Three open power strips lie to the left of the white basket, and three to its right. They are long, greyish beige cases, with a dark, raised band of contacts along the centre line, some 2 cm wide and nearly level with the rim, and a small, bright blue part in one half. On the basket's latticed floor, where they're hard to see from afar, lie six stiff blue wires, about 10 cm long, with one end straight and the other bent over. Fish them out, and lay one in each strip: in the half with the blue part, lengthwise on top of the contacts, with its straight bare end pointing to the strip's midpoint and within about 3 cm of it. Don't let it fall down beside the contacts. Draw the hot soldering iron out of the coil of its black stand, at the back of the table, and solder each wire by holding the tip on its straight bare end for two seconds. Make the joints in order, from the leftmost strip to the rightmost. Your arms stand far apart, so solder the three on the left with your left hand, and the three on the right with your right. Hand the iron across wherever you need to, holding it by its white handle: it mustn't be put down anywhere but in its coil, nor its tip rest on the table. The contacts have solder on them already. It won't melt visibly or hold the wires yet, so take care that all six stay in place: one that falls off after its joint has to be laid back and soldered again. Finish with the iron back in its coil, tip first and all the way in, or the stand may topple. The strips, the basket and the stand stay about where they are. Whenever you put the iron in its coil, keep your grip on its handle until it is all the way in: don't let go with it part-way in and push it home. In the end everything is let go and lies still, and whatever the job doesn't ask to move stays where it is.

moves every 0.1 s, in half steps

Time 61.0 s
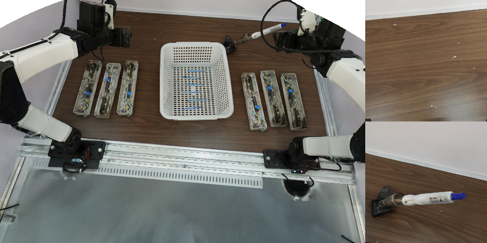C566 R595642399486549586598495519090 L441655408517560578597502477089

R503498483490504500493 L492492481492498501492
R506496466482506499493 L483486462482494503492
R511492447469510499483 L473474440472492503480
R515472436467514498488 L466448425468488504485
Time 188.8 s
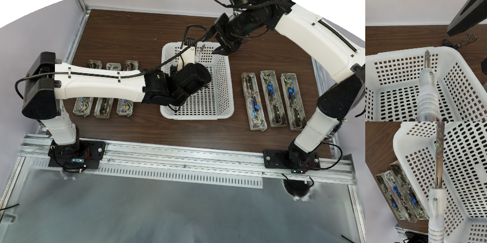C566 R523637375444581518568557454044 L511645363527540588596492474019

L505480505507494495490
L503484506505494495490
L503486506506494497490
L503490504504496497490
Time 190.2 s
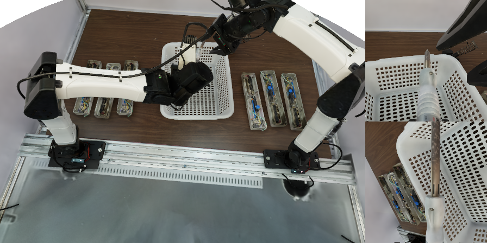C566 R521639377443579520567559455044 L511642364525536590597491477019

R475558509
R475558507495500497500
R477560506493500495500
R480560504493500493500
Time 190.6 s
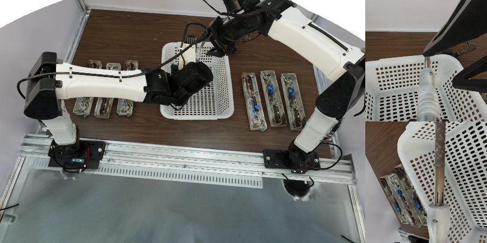C566 R519641378442579520566561456044 L511642364525536590597491477019

R480558504493500493500
R484554501493498493500
R486554499493500493500
R486556499493500493500
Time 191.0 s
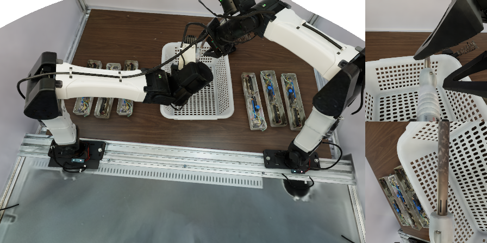C566 R517644379441578521566561456044 L511642364525536590597491477019

R487554498493500493500
R489550498493498493500
R493546497493500493500
R495544495493500493500
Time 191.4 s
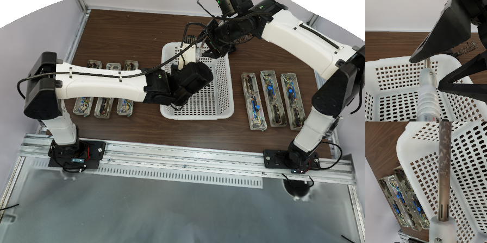C566 R516645380441578521566561456044 L511642364525536590597491477019

R497542494493500493500
R497542494492500491500
R497538494495498493500
R497526496495500495500
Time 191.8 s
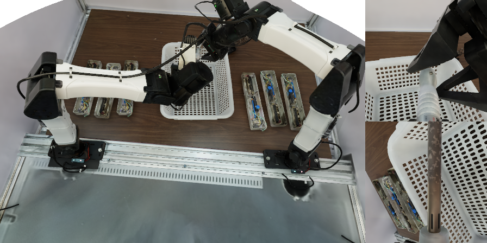C566 R515650379443580518568558455044 L511642364525536590597491477019

R501512496
hold
R500494500
R500494500
R500494500
R500494500
R500494500
R500494500
R500494500
R500494500
R500494500
R500496500
R500494500
R500496500
R500496500
R500496500
R500496500
R500496500
R500496500
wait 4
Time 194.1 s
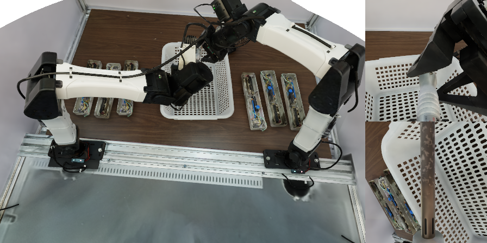C566 R515651379444581518568557454044 L511642364525537590597491476019

R500498500500500500460
R500498500500500500460
R500498500500500500471
R500498500500498500478
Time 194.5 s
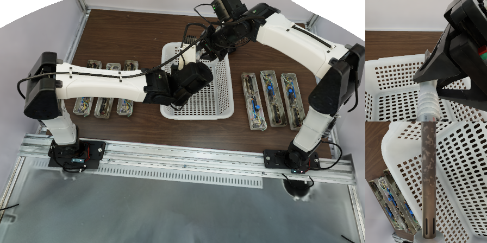C566 R515651379444581518568557454023 L511642364525537590597491476019

R500498500500500500478
R500498500500500500478
L498500500500500502526
L498500500500500502526
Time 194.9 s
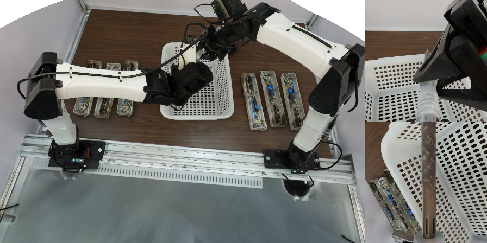C566 R515650379444581518568557454023 L511642364526537589597490476031

L498500500500500502524
hold
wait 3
L491490475
L483480450
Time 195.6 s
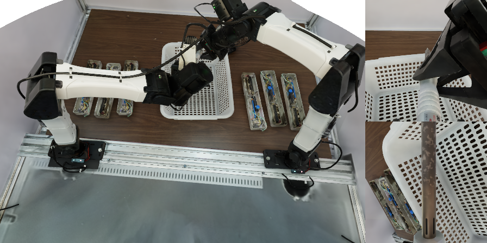C566 R515650379444581518568557454023 L511643363526537589597492476044

L477470427
L468454414
L458442416503494493500
L461444444503490493500
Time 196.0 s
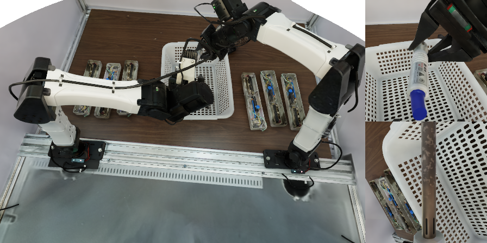C566 R515650379444581518568557454023 L509641349528539588596494472044

R527502491499494494490 L474454468504498491500
R554502482496490489490 L486462488504504491500
R580500473492484481490 L493470493504510491500
R601496465490482477490 L501472492504514491500
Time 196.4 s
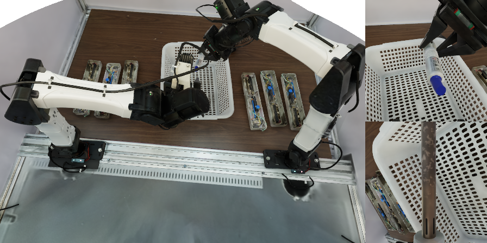C566 R519651378447583516571554455023 L507639345529538588596494471044

R610490456489478476490 L509476492504516491500
R582486459491480483490 L511478494502514491500
R579486453491478483490 L516482497502514491500
R583486452491476483490 L521482502502516489500
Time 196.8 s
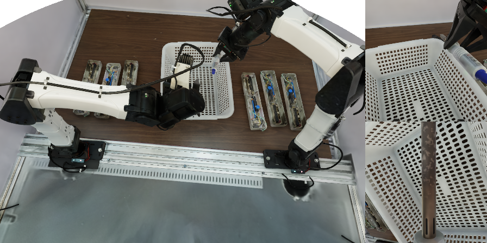C566 R533651375457590508580542457023 L507640345534536587594495465044

R595486452490474479490 L521486504502520491500
R578482461491480485490 L519482505500518490500
R579486453491478483490 L521478506500518490500
R580488449489476482490 L521476513500518488500
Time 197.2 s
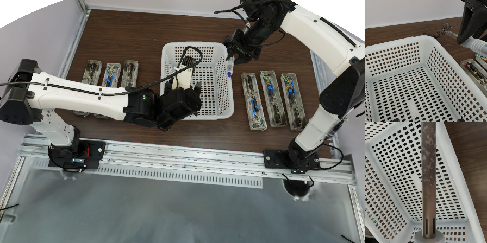C566 R544651371464593501586534462023 L510641344541537584590496458044

R591492441488476478490 L521482514502520487500
R575492452491480481490 L516480511502516489500
R573504442486482478490 L527482513502524487500
R571518430481480475490 L535484516504532487500
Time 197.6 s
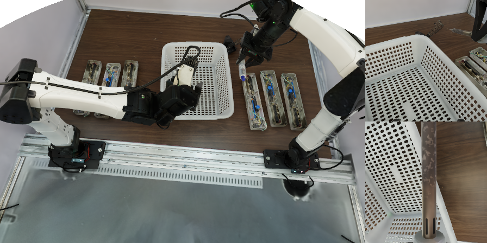C566 R552650367470595495591527468023 L511644346547537580587496451044

R573530424479480471490 L538490518504536487500
R574540413474480468490 L542490519504540487500
R571544410473480466490 L550482515505544485500
R565544411473482466490 L551478513505546485500
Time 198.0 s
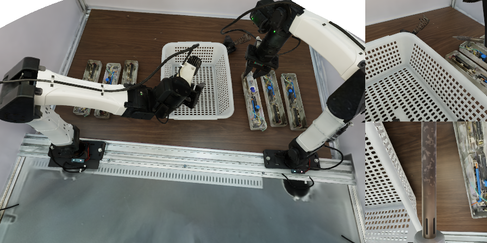C566 R559655359481597485595514472023 L514648349557538573580497440044

R557552422479484471490 L555486514507552484500
R545558435482486477490 L562494515508558486500
R534550453487490484490 L568504514510564486500
R524538473494492491490 L572512513510568488500
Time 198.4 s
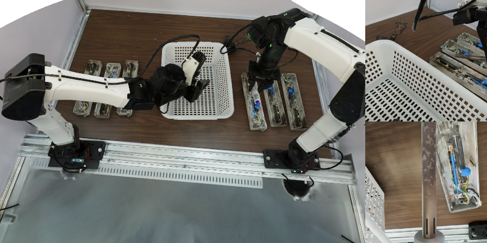C566 R565665349493596474597501476023 L520651354573536558564496423044

R514520485499494494490 L571514509510570488500
R512510488499494496490 L570510505510572488500
R512504486499494496490 L570500505512572486500
R513502483497494494490 L574488505513574483500
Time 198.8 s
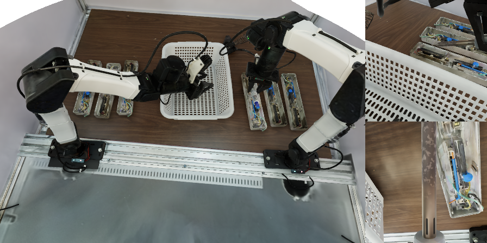C566 R565666350493597475597501477023 L526662358585539536541496409044

R515502481497496494490 L574474507514572479500
R515502481497496494490 L568470504514568479500
R515502481495496495490 L553470499513558479500
R510500488497496496490 L544472496513550481500
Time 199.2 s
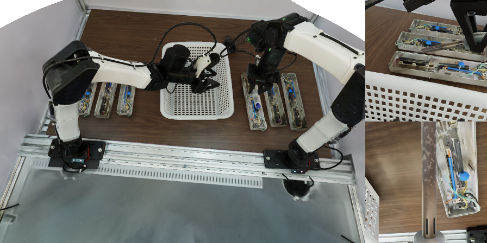C566 R566667349494597475597500478023 L533664361592536516519496402044

R506500491 L536472496511544484500
R506500491 L532472498511538484500
R505500493 L527474501510534486500
R503498495 L520480500506528489500
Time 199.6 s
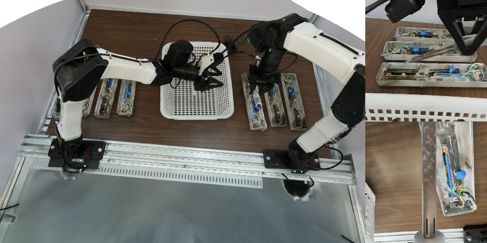C566 R567667348496597474598499479023 L537664361595532501502498400044

L519484503506526491500
L519488503504526491500
L517488505505526493500
L511488504505520493500
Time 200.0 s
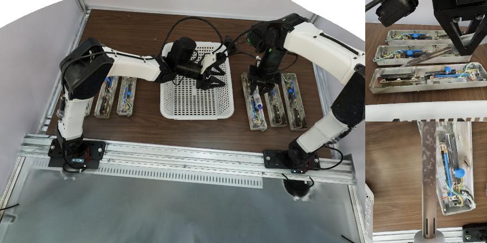C566 R567667348496596474598499479023 L539665362595531494494499400044

L507486503503516493500
L504482499503512493500
L504480501503510493500
L505480503503508493500
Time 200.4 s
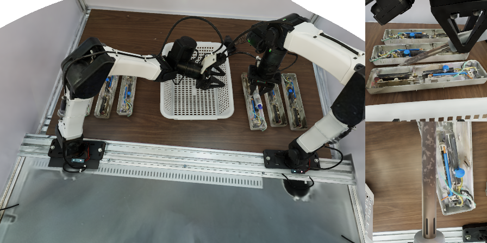C566 R567667348496596474598499479023 L539665361594532491491499400044

L505480503502508491500
L505482503502506491500
L503490504503504495500
L502494502
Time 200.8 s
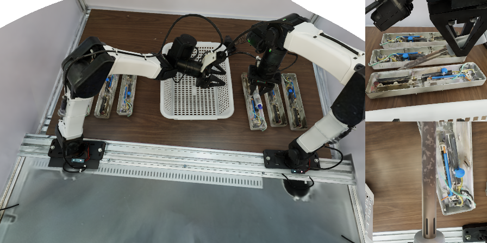C566 R567667348496596474598499479023 L540664362595530489488499401044

L504492501
L502492500
L502494502
L502496502
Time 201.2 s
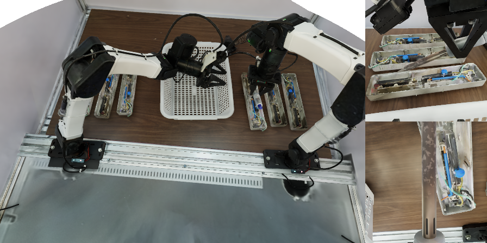C566 R567667348496596474598499479023 L540663362595529488488500401044

L502496500
hold
hold
hold
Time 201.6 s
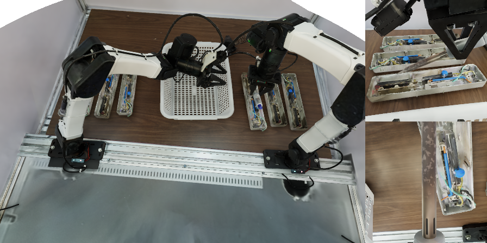C566 R567667348496596474598499479023 L540663362595529489488501401044

hold
R499506486
R501514471
R503522451
R500526445
R495526452
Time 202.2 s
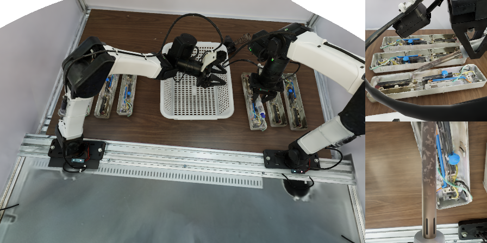C566 R568668341497596473598498481023 L540663362595529489488501401044

R494524465
R493524473
R492522477
R492518479
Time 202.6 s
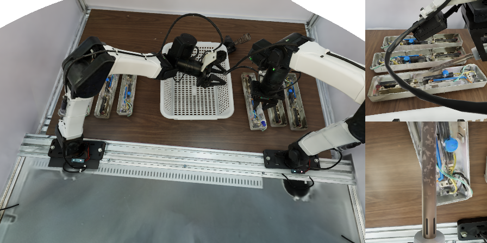C566 R569671335497597474598498481023 L540663362595529489488501401044

R493516483
R492514487
R492514487
R491514485
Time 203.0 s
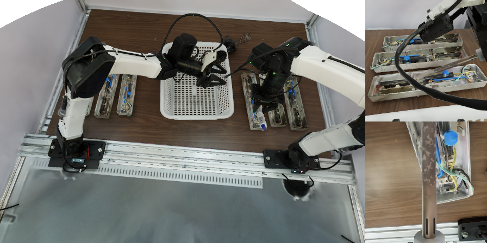C566 R569672333497597475598498480023 L540663362595529489488501401044

R493516483
R494512487
R493510493
R491508498
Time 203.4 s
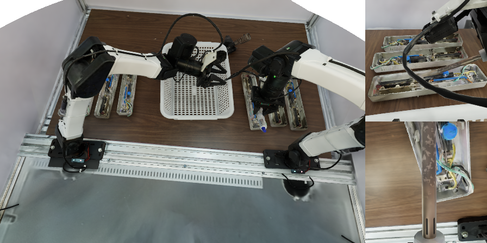C566 R569673331497597475598498480023 L540663362595529489488501401044

R491508498
R491508498
R491508498
R493508497
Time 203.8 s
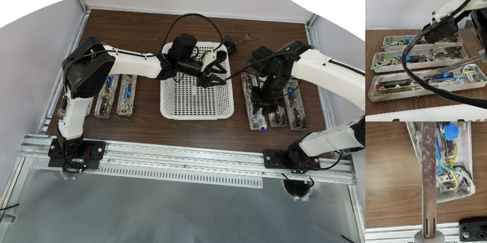C566 R569673331497597475598498480023 L540663362595529489488501401044

R495508497
R496506499
R498504498
hold
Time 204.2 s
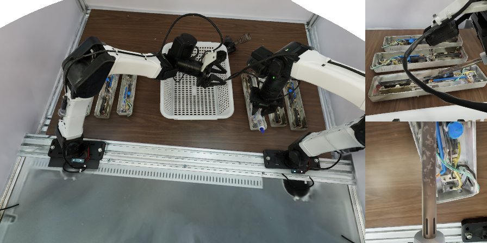C566 R568673331496597475598499479023 L540663362595529489488501401044

hold
hold
hold
R502506500
R502508500
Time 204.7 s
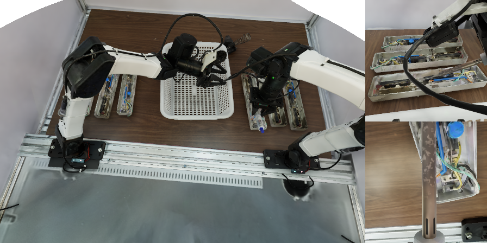C566 R568674331496597474598499479023 L540663362595529489488501401044

R500510500
R500510500
R498510502
R498508502
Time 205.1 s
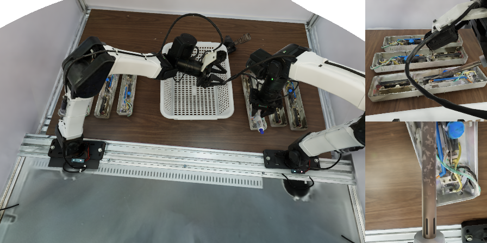C566 R569676331496596474598498479023 L540663362595529489488501401044

R498504502
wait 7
R500502500
hold
hold
hold
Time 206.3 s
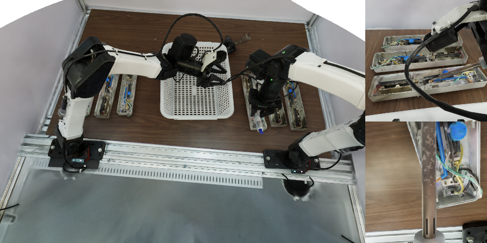C566 R568676331496597474598498479023 L540663362595529489488501401044

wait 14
R500502500
hold
hold
hold
hold
hold
hold
hold
R502494500
R502488500
R502470500
R502450500
R530446507
R558450516
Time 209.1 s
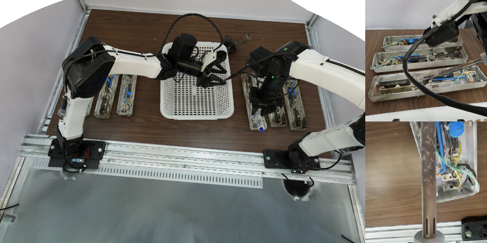C566 R569673331496596474598498479023 L540663362595529489488501401044

R570464514
R580470514500498502490
R575476511502492502490
R575480509502490500490
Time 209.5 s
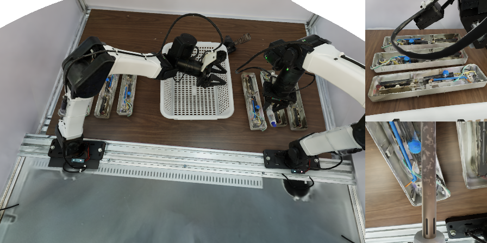C566 R579671334493596473596499474023 L540663362595529489488501401044

R566484506502490500490
R555492502502488498490
R547496500502488498490
R540500497502488498490
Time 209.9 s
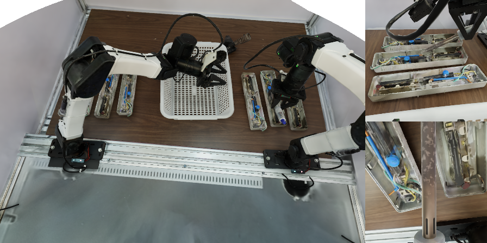C566 R586671336493596473597499474023 L540663362595529489488501401044

R536502496502490498490
R532502496502492498490
R529500501504492497490
R523504502504494499490
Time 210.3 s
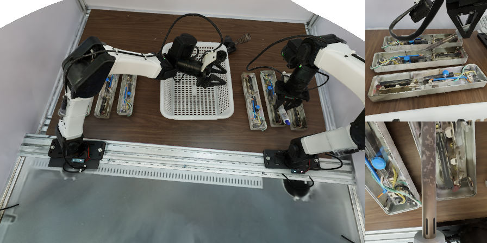C566 R590672336494596471597499476023 L540663362595529489488501401044

R517508503506494499490
R513508502506494499490
R511502502506494499490
R509496504506496499490
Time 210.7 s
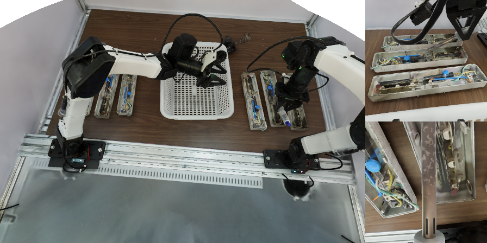C566 R590674335494596471597499476023 L540663362595529489488501401044

R511494504506496499490
R511494504506496497490
R511494504506496497490
R509494502506496497490
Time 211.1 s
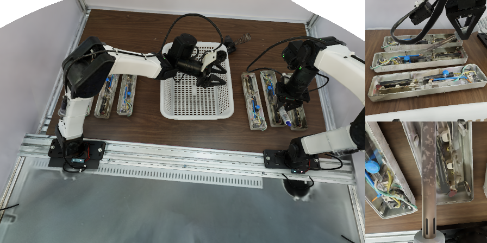C566 R591674336495596472597499478023 L540663362595529489488501401044

R507494503
R504496501
hold
hold
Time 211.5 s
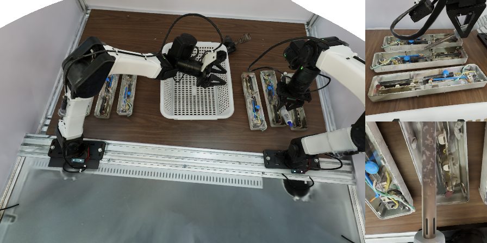C566 R592673336496596474598498479023 L540663362595529489488501401044

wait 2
R500502498
R499506496
R499510492
R500516490
R501516492
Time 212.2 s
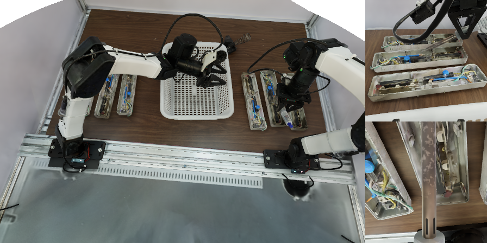C566 R592675335496596473598498479023 L540663362595529489488501401044

R500514498
R498510502
R498508502
R498506500
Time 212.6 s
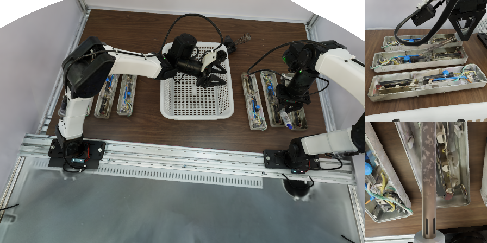C566 R592676335496596473598498479023 L540663362595529489488501401044

R498506500
R498504498
R498504498
hold
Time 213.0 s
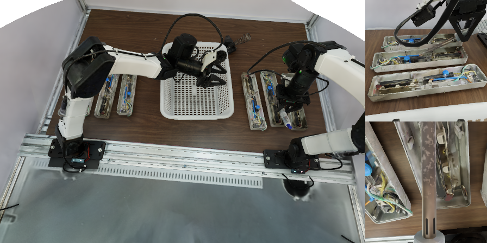C566 R592676335496596474598498479023 L540663362595529489488501401044

hold
hold
hold
hold
hold
R498502498
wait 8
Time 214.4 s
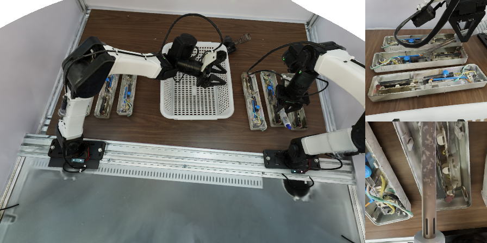C566 R592677335496596474598498478023 L540663362595529489488501401044

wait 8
R502502500
hold
hold
hold
hold
hold
hold
hold
R500496500
R500490500
R502472500
R502454500
R531448504498490500490
R558446516502478502490
R560458516502478502490
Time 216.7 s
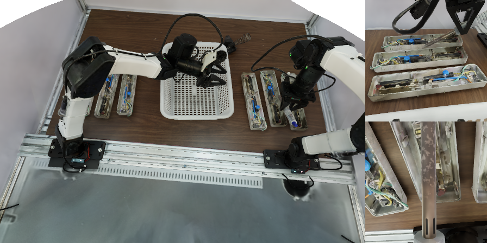C566 R594673335495596473598499480023 L540663362595529489488501401044

R575472509502468498490
R580482504499458496490
R582486503501458496490
R587486496501458496490
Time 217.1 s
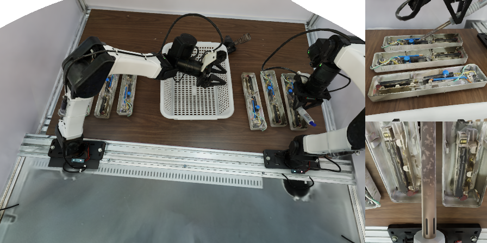C566 R605671336497596473600500490023 L540663362595529489488501401044

R579488490501458496490
R573488487501460496490
R564490484501466496490
R550496485501470496490
